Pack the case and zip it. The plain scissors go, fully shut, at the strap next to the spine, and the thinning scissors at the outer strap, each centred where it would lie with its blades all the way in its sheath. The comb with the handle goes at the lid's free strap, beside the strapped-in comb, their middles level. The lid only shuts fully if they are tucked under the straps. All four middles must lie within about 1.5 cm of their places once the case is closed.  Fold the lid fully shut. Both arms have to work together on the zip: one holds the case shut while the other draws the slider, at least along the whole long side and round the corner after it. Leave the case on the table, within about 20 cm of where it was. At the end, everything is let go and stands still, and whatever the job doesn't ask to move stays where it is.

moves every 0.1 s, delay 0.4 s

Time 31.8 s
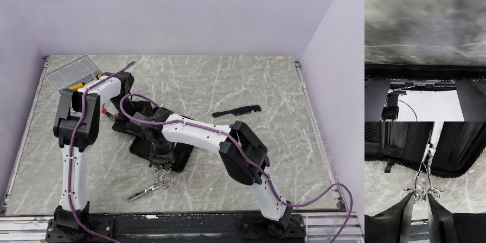C559 R496730346505599511599497486019 L478737389535593490536497593088

R504517523503501496490 L473557478487500517500
R505518524503501496490 L473557478487500517500
R505517523503501496490 L473557478487500517500
R504514520503501497490 L473557477487500517500
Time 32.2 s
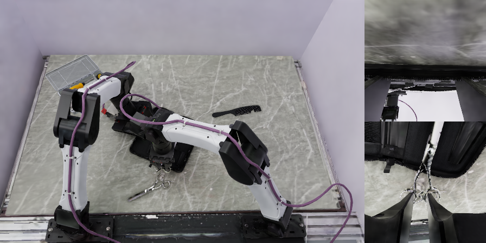C559 R496730346505599511599497487019 L478737389535593490536497593088

R502512517503501497490 L472557477487500517500
R502512516503501497490 L472557477487500517500
R502512516503501497490 L472557477487500517500
R502511516503501497490 L473557477487501517500
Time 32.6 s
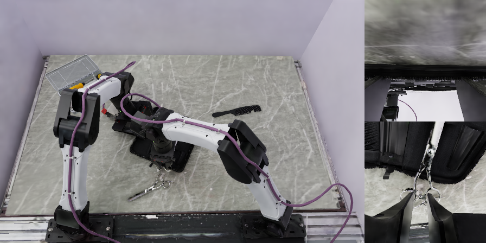C559 R497731348506599512599495487018 L478737389535593490536497593088

R501510514502501498490 L473557477487501517500
R500506506 L473557477487501517500
R498502498 L473557477487501517500
R497499494 L473557477487501517500
R497499494 L473557477487501517500
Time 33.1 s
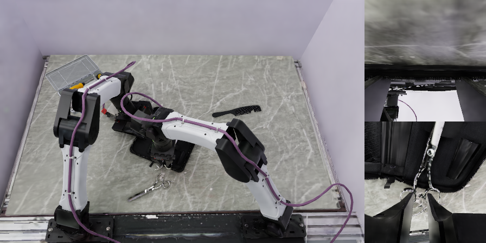C559 R498734353508598515599494486018 L478737389535593490536497593088

R497499494 L472557477487500517500
R497499494 L472557477487500517500
R498499494 L472557477487500517500
R499500495 L473557477487501517500
R500500496 L473557477487501517500
R500500496 L473557477487501517500
R500500497 L473557477487501517500
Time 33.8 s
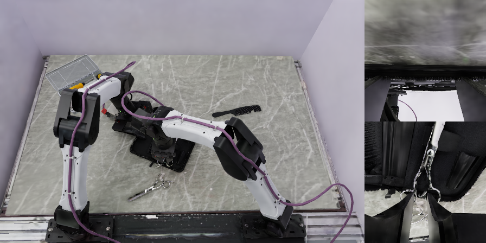C559 R498734354508598516599494485018 L478737389535593490536497593088

R500500497 L473557477487501517500
R500500497 L473557477487501517500
R501500498 L472557477487500517500
R501500498 L472557477487500517500
R501500498 L473557477487501517500
L473557477487501517500
L473557477487501517500
L472557477487500517500
L473557477487500517500
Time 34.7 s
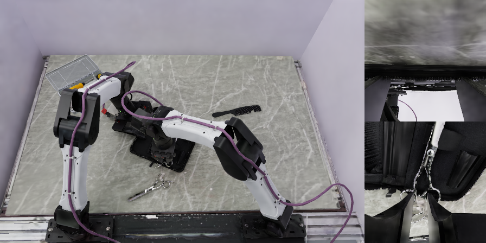C559 R497734353508599515599494486018 L478737389535593490536497593088

L473557477487501517500
R503501504 L473557477487501517500
R506501509502499499490 L473557477487501517500
R508502513 L472557477487500517500
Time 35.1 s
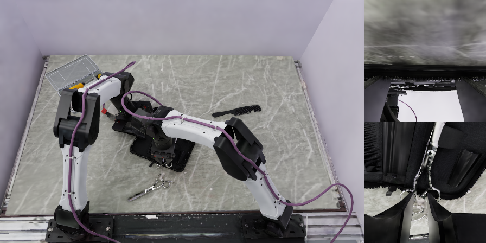C559 R497734353508599514599494486018 L478737389535593490536497593088

R509503516503498499490 L472557477487500517500
R510503520504498499490 L472557477487500517500
R511504524504499499490 L473557477487501517500
R511504524506499499490 L473557477487501517500
R510505523506500499490 L473557477487501517500
R508505522507500498490 L473557477487501517500
R509505522508500498490 L473557477487501517500
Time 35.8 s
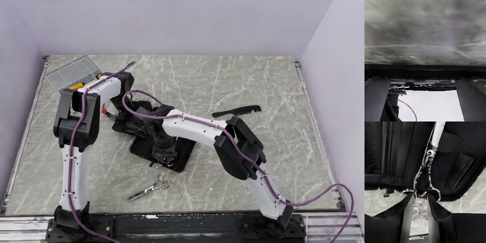C559 R498734354508599514599494487018 L478737389535593490536497593088

R510506523508500497490 L473557477487501517500
R510506523508500497490 L472557477487500517500
R510506522508500497490 L472557477487500517500
R509506520507500497490 L473557477487500517500
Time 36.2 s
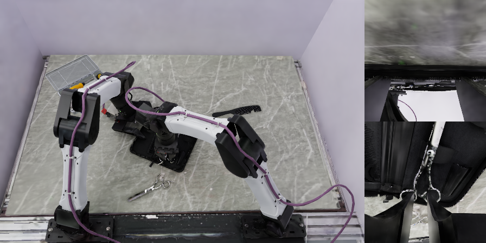C559 R500734358507599515599495488018 L478737389535593490536497593088

R508506517507500497490 L473557477487501517500
R507505516506501497490 L473557477487501517500
R507505515506501497490 L473557477487501517500
R506505515506501498490 L473557477487501517500
